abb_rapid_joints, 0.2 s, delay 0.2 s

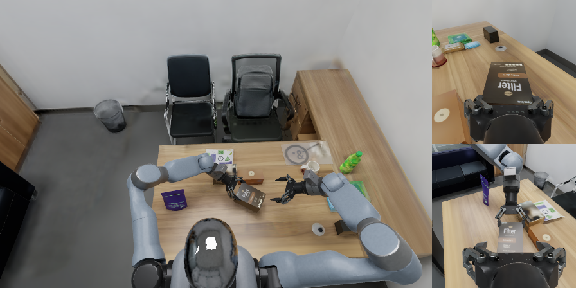R joints -60 -45 2 110 89 14 -54, 375 -286 286, 25 66 -71, 93 -38 -3, 102. L joints 143 77 -83 -73 -73 -12 49, 427 -172 120, -33 -73 -60, -89 45 -5, 88. Camera -89 -14 1349, 57 0 -82, -1 -100 -1
T_ROB_R: MoveAbsJ [-60.4,-45.3,2.0,110.1,89.0,13.8,-53.9], vmax, fine, tool0;
T_ROB_R: g_MoveTo 102.5;
T_ROB_L: MoveAbsJ [142.6,77.1,-83.1,-73.0,-73.3,-12.1,49.3], vmax, fine, tool0;
T_ROB_L: g_MoveTo 88.3;

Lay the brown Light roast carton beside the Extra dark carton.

T_ROB_R: g_MoveTo 103.0;
T_ROB_L: MoveAbsJ [141.0,76.9,-83.6,-73.5,-73.1,-11.8,50.0], vmax, fine, tool0;
T_ROB_L: g_MoveTo 48.1;
